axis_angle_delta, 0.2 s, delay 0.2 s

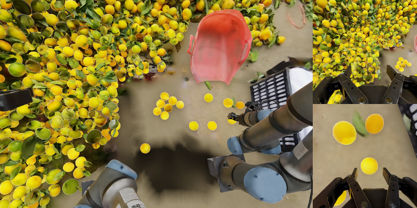R 250 -486 52, 6 -11 -99, -59 -81 6, 67. L 380 378 606, 49 -2 -87, -2 -100 0, 88. Camera 239 94 958, 20 -11 -97, -16 -98 8

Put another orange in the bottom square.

right position: 0.3 -0.3 -2.9; rotation: -0.01 0.95 -0.32 0.1; gripper: 6.7
